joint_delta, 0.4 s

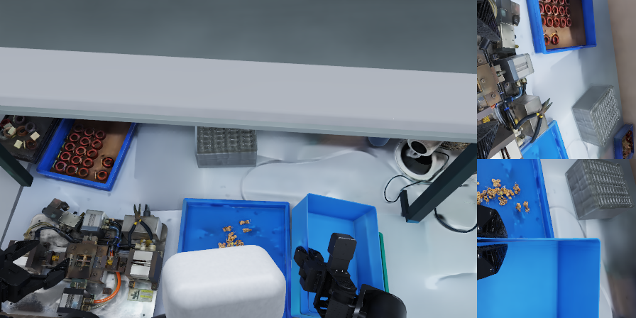R joints 33 -51 -7 -156 -93 34 -58, 317 -184 227, 67 17 -73, 0 -97 -23, 6. L joints 32 8 59 -139 0 45 -77, 269 442 243, 74 -32 -59, -39 -92 1, 92. Camera -5 -30 1265, 49 3 -87, 7 -100 1

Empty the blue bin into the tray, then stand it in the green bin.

R592519556491714538500494
